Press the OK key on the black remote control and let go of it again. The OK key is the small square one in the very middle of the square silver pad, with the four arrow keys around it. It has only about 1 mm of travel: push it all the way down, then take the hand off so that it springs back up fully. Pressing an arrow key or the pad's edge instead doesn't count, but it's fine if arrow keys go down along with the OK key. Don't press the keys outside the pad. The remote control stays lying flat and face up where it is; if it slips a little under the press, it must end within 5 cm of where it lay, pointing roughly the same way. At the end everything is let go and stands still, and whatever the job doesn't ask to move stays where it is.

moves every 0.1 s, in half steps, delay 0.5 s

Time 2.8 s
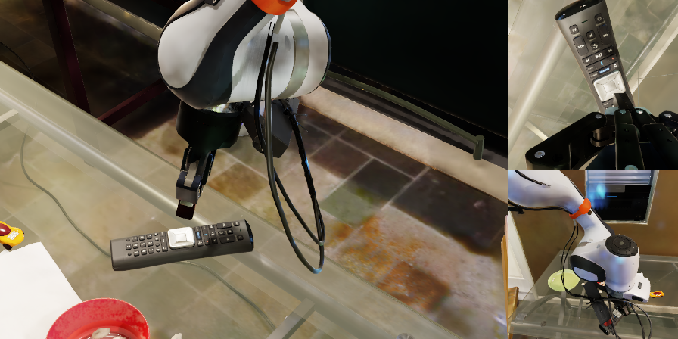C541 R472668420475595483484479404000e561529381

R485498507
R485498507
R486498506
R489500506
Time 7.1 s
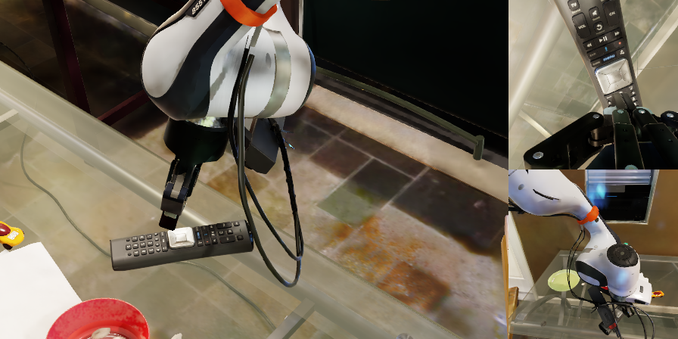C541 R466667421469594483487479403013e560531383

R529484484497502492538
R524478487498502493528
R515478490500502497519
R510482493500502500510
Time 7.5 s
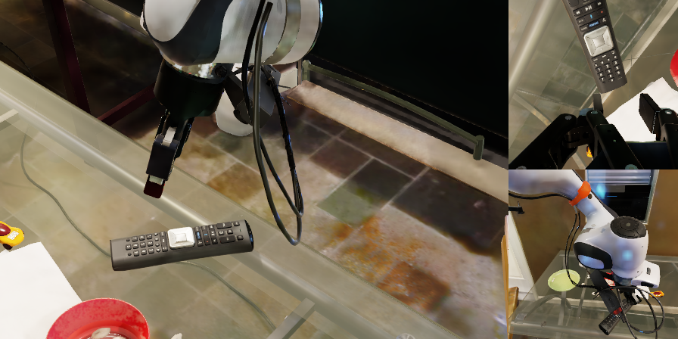C541 R465655420468593483487478403051e566527380

R506492497
R503500500
R499504501
R497506503
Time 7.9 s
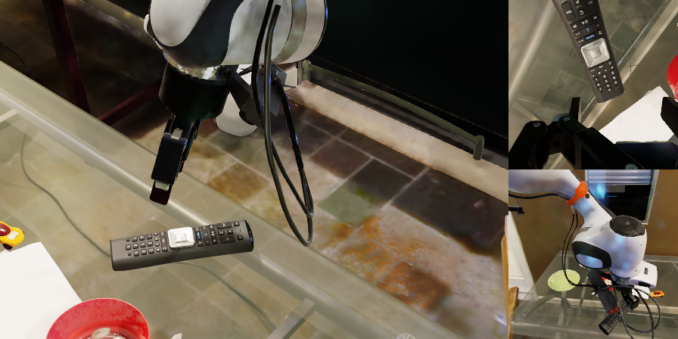C541 R468654419471594482486478404088e567526379

R494504503
R494504503
R494504503
R494504503
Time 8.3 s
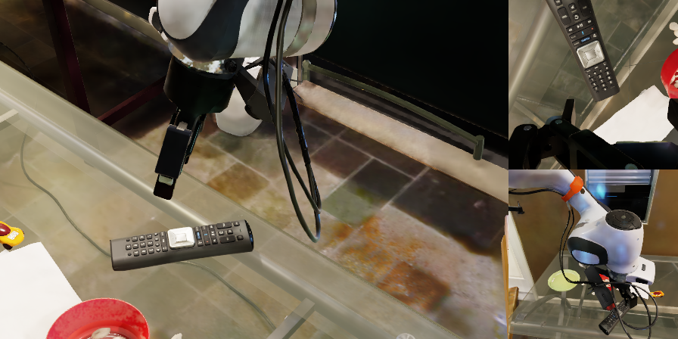C541 R469653418471594482485477404088e569524378

R494504503
R494504503
R494504503
R494504503
R494502503
R493500504
R494500503
R496500502
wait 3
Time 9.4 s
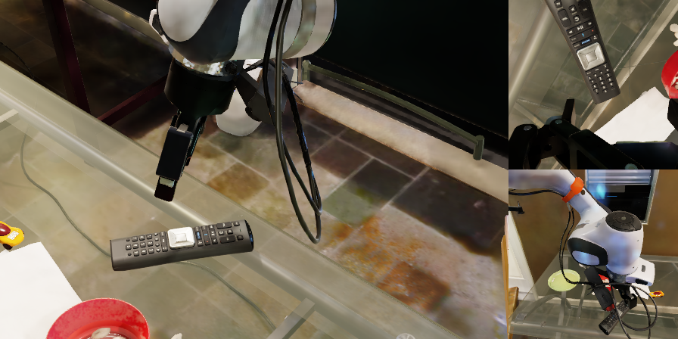C541 R469653418471594482485477404088e569525378

hold
hold
hold
hold
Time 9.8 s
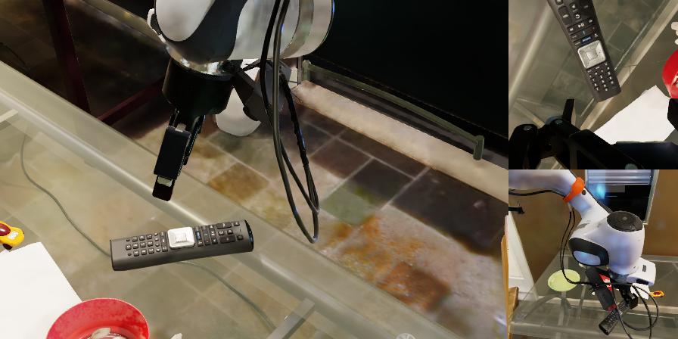C541 R468653418471594482485477404088e569525378

done
